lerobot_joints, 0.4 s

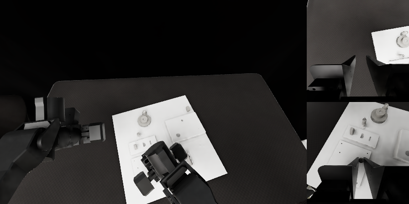R joints 40 115 76 -20 0 0, 372 63 46, 41 34 -85, 64 -77 0, 9. L joints 9 108 88 -45 0 0, 447 322 120, 42 7 -91, 16 -99 0, 26. Camera 273 48 605, 55 5 -84, 3 -100 -3
{"right_j1.pos": 39.9, "right_j2.pos": 114.7, "right_j3.pos": 76.4, "right_j4.pos": -19.9, "right_j5.pos": 0.1, "right_j6.pos": 0.2, "right_grip.pos": 11, "left_j1.pos": 9.1, "left_j2.pos": 107.8, "left_j3.pos": 87.8, "left_j4.pos": -44.8, "left_j5.pos": -0.2, "left_j6.pos": -0.2, "left_grip.pos": 31}

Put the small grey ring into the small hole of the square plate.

{"right_j1.pos": 40.0, "right_j2.pos": 115.4, "right_j3.pos": 76.4, "right_j4.pos": -19.5, "right_j5.pos": 0.2, "right_j6.pos": 0.2, "right_grip.pos": 0, "left_j1.pos": 9.1, "left_j2.pos": 107.8, "left_j3.pos": 87.8, "left_j4.pos": -44.8, "left_j5.pos": -0.2, "left_j6.pos": -0.2, "left_grip.pos": 32}
